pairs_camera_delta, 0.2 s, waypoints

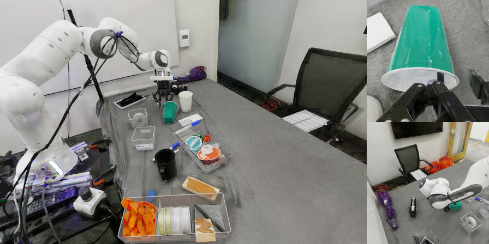R -126 -93 1151, -1 100 -3, -99 0 12, 36. Camera 621, -7 -82 -57

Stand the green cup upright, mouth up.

position x=-1 y=+7 z=-1 rotation rx=-0.6 ry=-0.2 rz=-0.2 grip=-1
